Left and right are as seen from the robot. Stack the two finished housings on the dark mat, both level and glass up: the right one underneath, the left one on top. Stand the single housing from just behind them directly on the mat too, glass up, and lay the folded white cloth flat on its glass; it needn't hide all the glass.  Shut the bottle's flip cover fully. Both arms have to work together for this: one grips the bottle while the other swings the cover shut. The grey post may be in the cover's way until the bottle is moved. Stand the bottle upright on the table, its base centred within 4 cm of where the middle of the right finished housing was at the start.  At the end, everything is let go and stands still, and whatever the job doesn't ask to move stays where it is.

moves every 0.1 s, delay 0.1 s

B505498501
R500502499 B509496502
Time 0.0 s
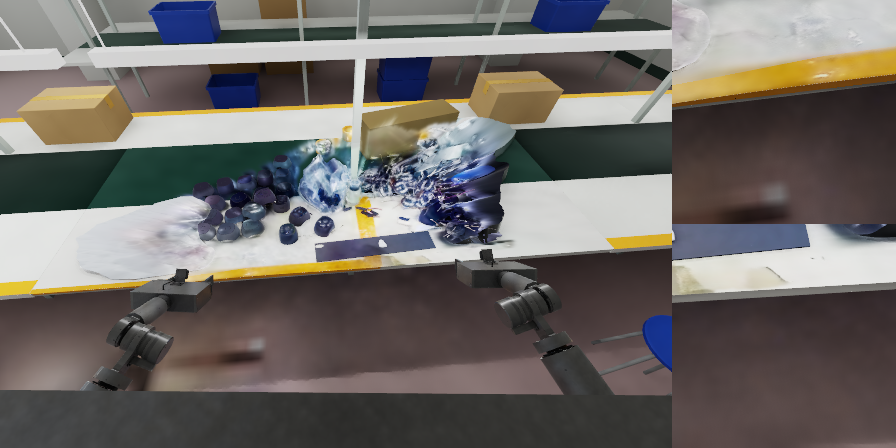C548 R600674370499569572600499502083e607634255 L403681360499565576600505498083e398637242 E500548

R500502499 B514494503
B517493503
B518492504
B518492504
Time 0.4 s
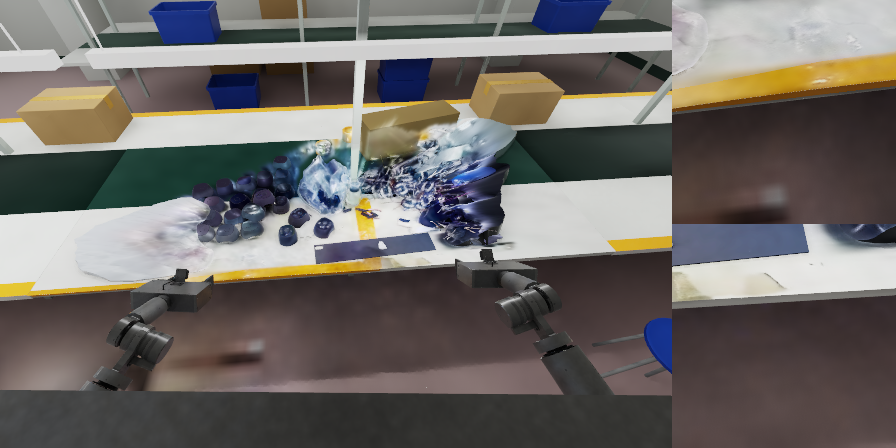C548 R600674370499569572600499502082e607634255 L403681360499565576600504498083e398637241 E500548

B518492504
B518492504
B518492504
B518492504
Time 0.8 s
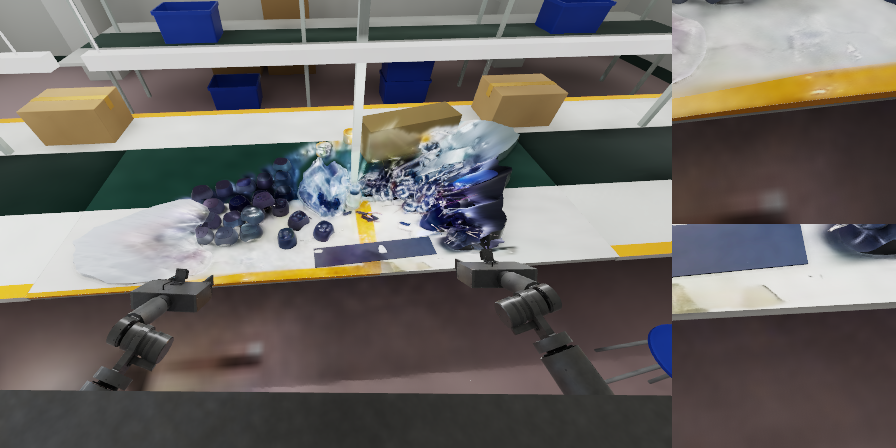C548 R600674370499569572600499502082e607634255 L403681360499565576600504498083e398637241 E500548

B518492504
B518491504
B518491505
B518491505
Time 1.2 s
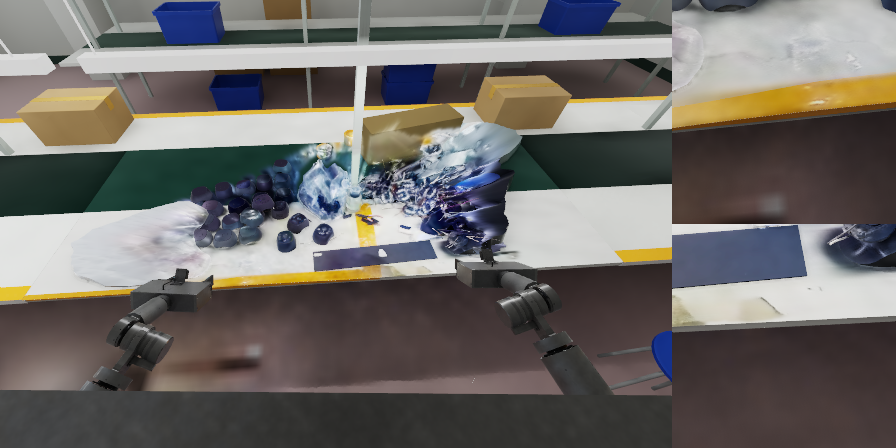C548 R600674370499569572600499502082e607634255 L403681360499565576600504498083e398637241 E500548

B518492504
B518492504
B518492504
B518492504
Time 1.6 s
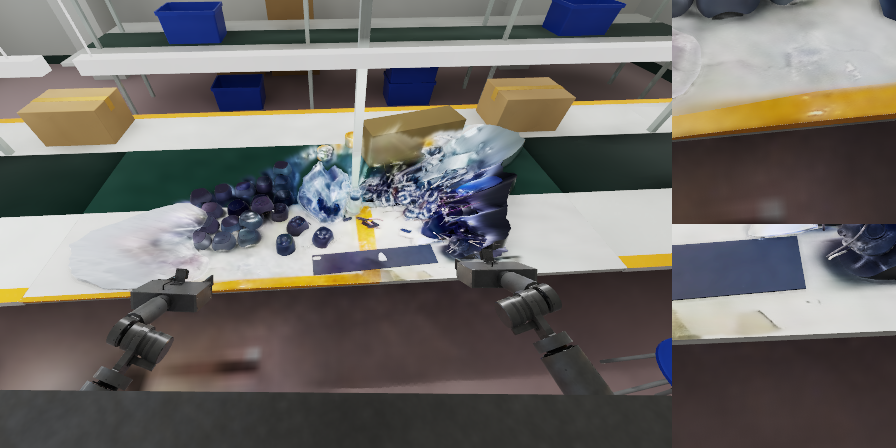C548 R600674370499569572600499502082e607634255 L403681360499565576600504498083e398637241 E500548

B518492504
B518492504
B518492505
B518492505
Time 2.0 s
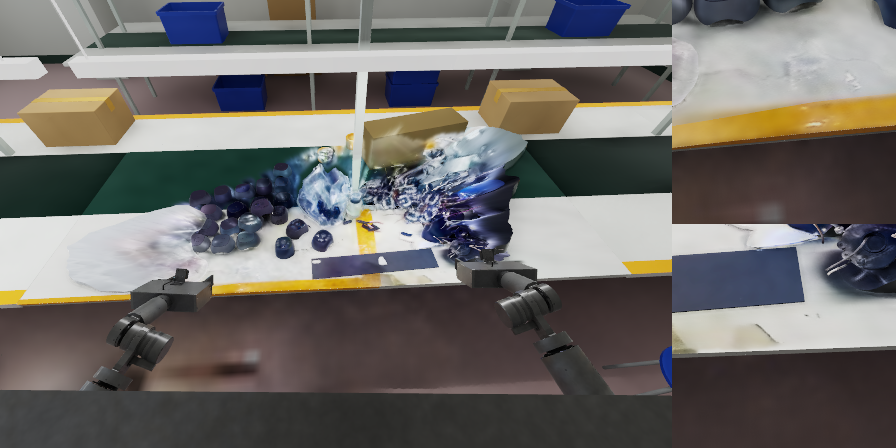C548 R600674370499569572600499502082e607634255 L403681360499565576600504498083e398637241 E500548

B518492504
B518492504
B518492504
B518492504
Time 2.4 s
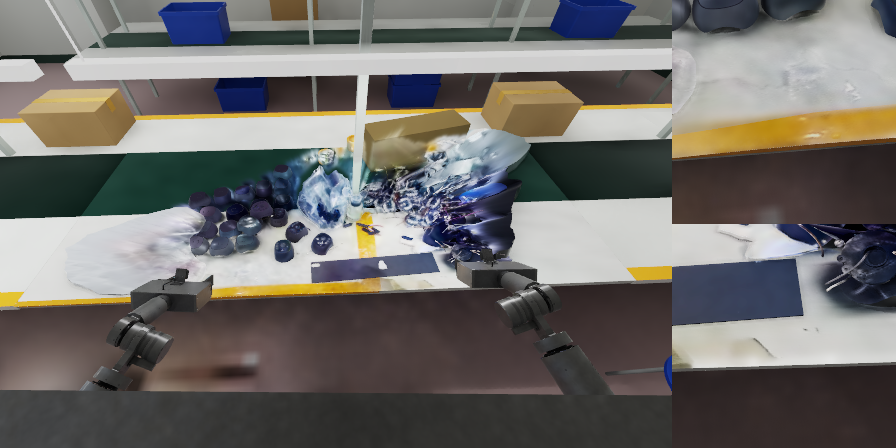C548 R600674370499569572600499502082e607634255 L403681360499565576600505498083e398637241 E500548

B518491504
B518491504
B518491505
B518492505
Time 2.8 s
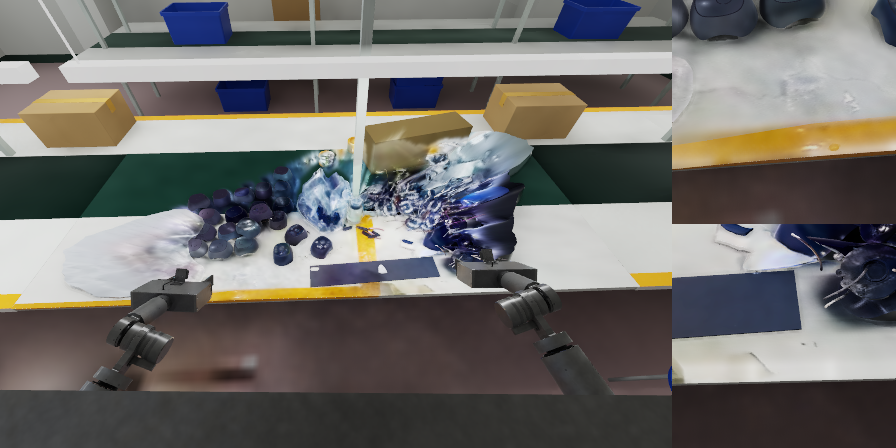C548 R600674370499569572600499502082e607634255 L403681360499565576600505498083e398637241 E500548

B518492504
B518492504
B518492504
B518492504
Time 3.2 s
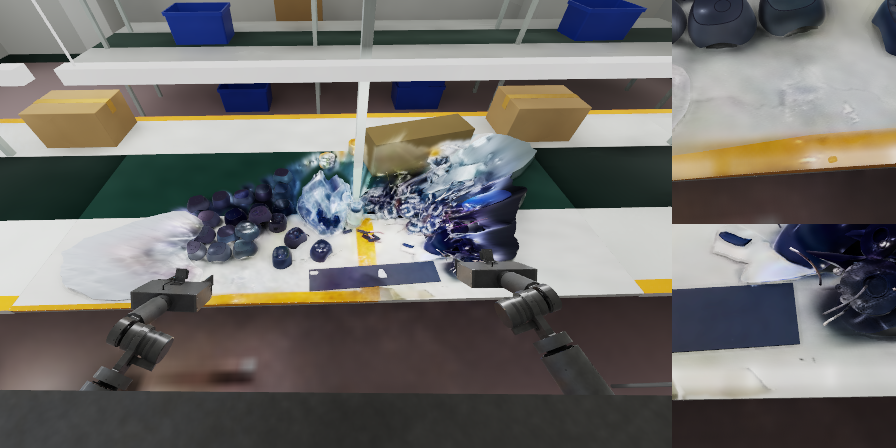C548 R600674370499569572600499502082e607634255 L403681360499565576600505498083e398637241 E500548

B518492504
B518492504
B518492505
B518491505
